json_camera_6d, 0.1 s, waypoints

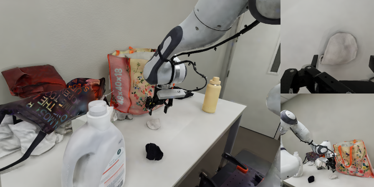R 96 112 810, -8 90 43, -94 7 -33, 88. Camera 450, 6 -94 -32
{"arm": {"position": [0.096, 0.112, 0.810], "rotation": [0.326, 0.431, -0.841, -0.942, 0.074, -0.328], "gripper": 0.088}}

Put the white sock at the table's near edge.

{"arm": {"position": [0.083, 0.097, 0.828], "rotation": [0.299, 0.450, -0.841, -0.949, 0.049, -0.311], "gripper": 0.088}}
